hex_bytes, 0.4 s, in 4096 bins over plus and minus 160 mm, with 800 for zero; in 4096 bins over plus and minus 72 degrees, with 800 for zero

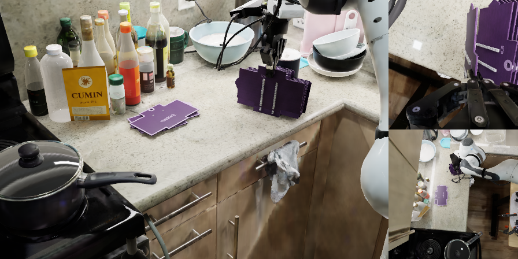R 204 623 1270, -5 100 -7, 49 9 87, 3. Camera 764, 0 54 84, 100 0 0

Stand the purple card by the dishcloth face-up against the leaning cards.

80886E88D8017F9801FFD
